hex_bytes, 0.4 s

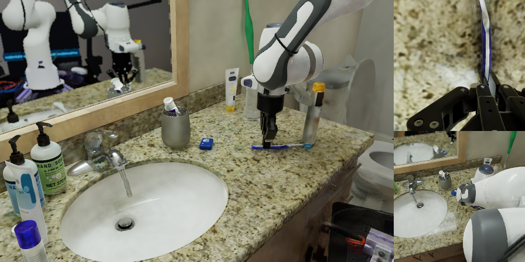R 209 508 924, 1 100 -1, 1 -1 -100, 9. Camera 527, 0 45 89, 100 0 0

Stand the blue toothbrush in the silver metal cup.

8068007FB800800800FF5
